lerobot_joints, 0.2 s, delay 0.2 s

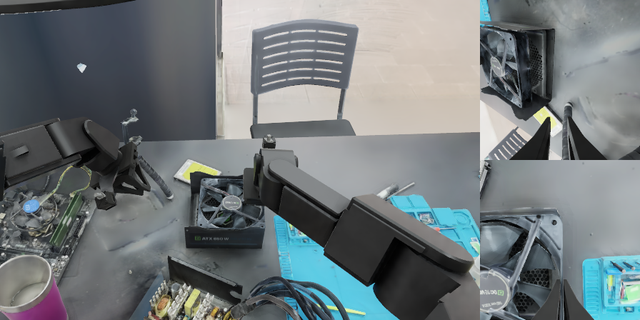R joints -58 15 69 -63 -64 -44 65, 592 -116 63, 30 3 -95, -2 -100 -4, 3. L joints 80 -26 -108 54 -40 -11 52, 586 136 108, 5 -55 -83, -7 83 -56, 16. Camera 12 -26 761, 71 -4 -70, -2 -100 4
{"right_j1.pos": -57.9, "right_j2.pos": 15.5, "right_j3.pos": 68.7, "right_j4.pos": -63.4, "right_j5.pos": -64.4, "right_j6.pos": -43.9, "right_j7.pos": 64.8, "right_grip.pos": 3, "left_j1.pos": 79.9, "left_j2.pos": -26.2, "left_j3.pos": -107.7, "left_j4.pos": 54.1, "left_j5.pos": -39.7, "left_j6.pos": -11.4, "left_j7.pos": 51.8, "left_grip.pos": 16}

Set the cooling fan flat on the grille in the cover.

{"right_j1.pos": -56.9, "right_j2.pos": 14.3, "right_j3.pos": 69.0, "right_j4.pos": -61.7, "right_j5.pos": -64.4, "right_j6.pos": -43.4, "right_j7.pos": 64.0, "right_grip.pos": 0, "left_j1.pos": 79.9, "left_j2.pos": -26.3, "left_j3.pos": -107.6, "left_j4.pos": 54.1, "left_j5.pos": -39.6, "left_j6.pos": -11.2, "left_j7.pos": 51.7, "left_grip.pos": 17}
